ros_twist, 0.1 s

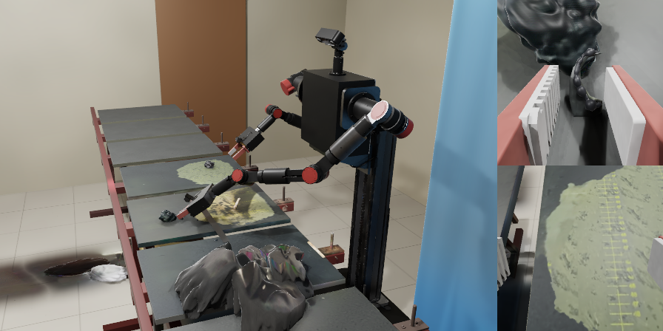R 310 -398 114, 77 1 -63, -1 -100 -3, 70. L 649 -25 24, 68 -40 -62, -50 -86 1, 23. Camera 986 1676 856, -32 -88 -34, -94 34 0

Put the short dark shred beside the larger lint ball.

right_twist: {linear: {x: 0.000, y: 0.000, z: 0.000}, angular: {x: 0.00, y: 0.00, z: 0.00}}
right_gripper: {position: 0.070}
left_twist: {linear: {x: -0.042, y: 0.023, z: 0.146}, angular: {x: -0.04, y: -0.05, z: 0.00}}
left_gripper: {position: 0.023}
